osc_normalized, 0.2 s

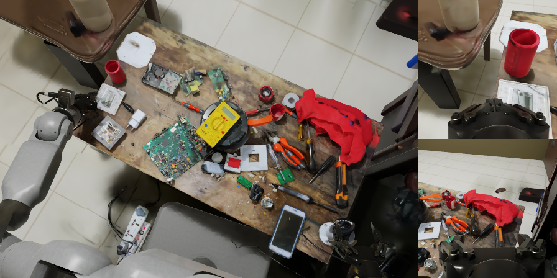R 295 -330 247, 78 20 -60, 25 -97 1, 88. L 477 551 10, 67 6 -74, 10 -100 0, 0. Camera 151 23 1260, 23 8 -97, 32 -95 0

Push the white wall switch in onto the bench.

[0.000, 0.000, 0.000, 0.000, 0.000, 0.000, -1.00, -0.001, -0.007, 0.002, 0.000, 0.000, 0.000, 1.00]
